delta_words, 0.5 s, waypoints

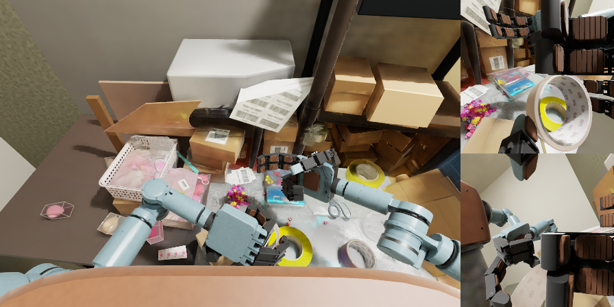R 123 451 334, -79 -35 -50, 58 -69 -44, 109, tips -76 -54 120, -108 -177 112, -84 -189 108, -14 -82 62, 5 -92 53. L 60 568 222, 34 62 71, 94 -18 -29, 83, tips -69 67 111, -96 168 113, -70 176 111, -12 82 61, 8 92 53. Base. Camera 757, -1 75 66, 100 1 0

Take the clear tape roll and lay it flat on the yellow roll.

R right 0 tipaway 0 open 2t501499500i500501500m500501500l500500500 L right 0 tipaway 0 close 52t498500500i500501500m500500500l500500500 B492476500
